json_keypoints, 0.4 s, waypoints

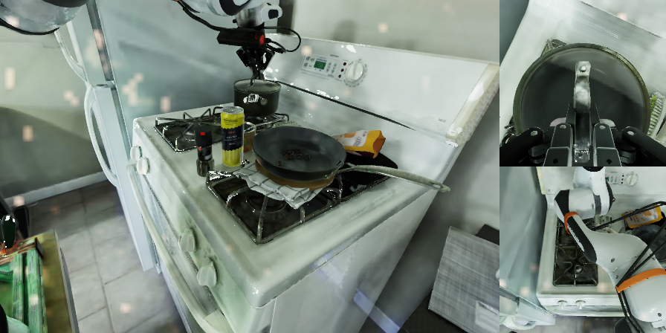R 793 309 166, 35 14 -93, 37 -93 0, 16. Camera 231 -365 341, 53 66 -53, 79 -61 4
{"arm": {"points": [750.6, 291.9, 276.9, 785.9, 325.5, 165.7, 799.2, 291.6, 165.7]}}

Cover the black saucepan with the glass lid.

{"arm": {"points": [748.6, 291.4, 276.0, 785.9, 317.1, 164.5, 793.3, 298.5, 164.5]}}
